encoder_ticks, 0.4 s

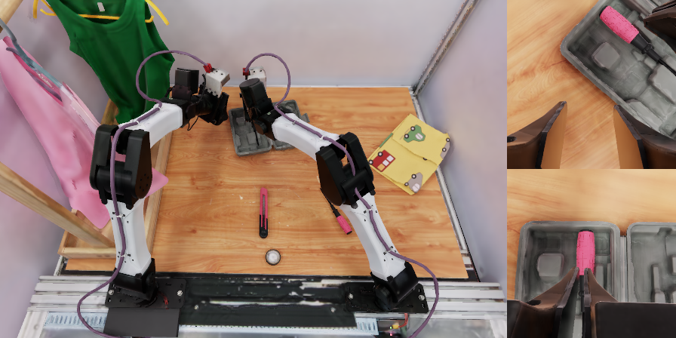R joints 36 143 119 -6 21 12, 566 42 90, 86 18 -48, 20 -98 0, 7. L joints -12 121 90 -8 21 15, 536 144 104, 64 -49 -59, -60 -80 2, 41. Camera -118 11 854, 51 3 -86, 2 -100 -2
2461,3673,3400,1975,2291,2183,7,1913,3422,3067,1963,2288,2223,41

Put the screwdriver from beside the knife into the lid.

2460,3675,3401,1968,2285,2178,10,1913,3422,3067,1963,2288,2223,41
